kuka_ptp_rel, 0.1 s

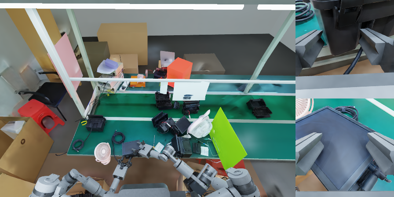R joints 125 -93 -118 -75 19 46 -4, 487 80 146, 54 62 -57, 78 -63 6, 62. L joints 57 79 26 -71 41 84 -137, 440 162 32, 91 -27 -32, -28 -96 0, 53. Camera -114 -7 1389, 69 -2 -73, -4 -100 0

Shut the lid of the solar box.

R: GRIP(62.2)
L: GRIP(68.4)
